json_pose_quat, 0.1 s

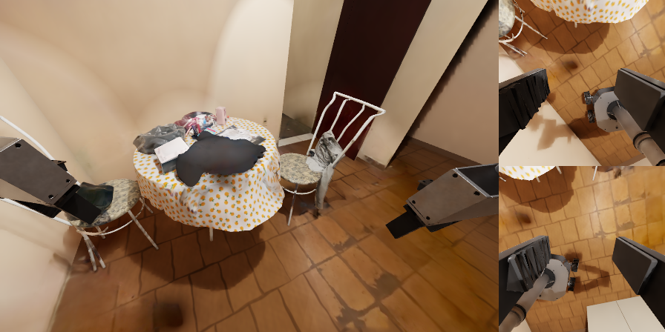R 563 -328 205, 21 4 -98, 17 -99 -1, 72. L 568 332 245, 20 -4 -98, -18 -98 1, 72. Base. Head 0 37. Camera 366 0 503, 80 0 -60, 0 -100 0
{"right": {"position": [0.563, -0.328, 0.205], "rotation": [0.012, -0.991, -0.083, -0.106], "gripper": 0.072}, "left": {"position": [0.568, 0.332, 0.245], "rotation": [0.013, 0.991, -0.087, 0.102], "gripper": 0.072}, "base": [0.000, 0.000, 0.000], "head": [0.000, 0.646]}

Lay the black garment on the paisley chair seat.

{"right": {"rotation": [0.012, -0.991, -0.083, -0.105]}, "base": [0.010, 0.002, 0.001], "head": [0.000, 0.644]}
